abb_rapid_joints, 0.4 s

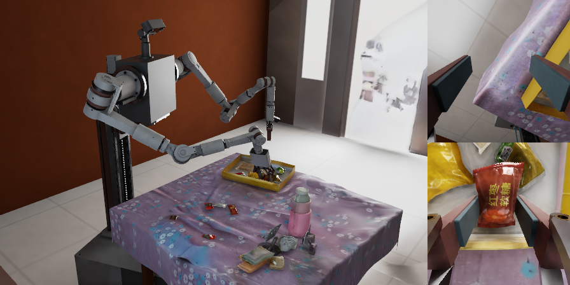R joints 151 -102 -129 -43 44 80 -46, 570 103 35, 11 41 -91, 99 -16 5, 40. L joints -121 -68 116 -107 -38 124 -50, 509 416 142, 0 1 -100, 23 -97 -1, 67. Camera 949 -1676 884, -32 88 -34, 94 34 0
T_ROB_R: MoveAbsJ [151.4,-102.5,-128.8,-42.8,44.1,80.2,-45.6], vmax, fine, tool0;
T_ROB_R: g_MoveTo 40.2;
T_ROB_L: MoveAbsJ [-121.4,-68.3,116.3,-107.3,-37.6,123.6,-50.0], vmax, fine, tool0;
T_ROB_L: g_MoveTo 66.7;

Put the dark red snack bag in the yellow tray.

T_ROB_R: MoveAbsJ [151.3,-102.5,-128.8,-42.6,44.1,80.0,-45.6], vmax, fine, tool0;
T_ROB_R: g_MoveTo 37.9;
T_ROB_L: g_MoveTo 67.9;
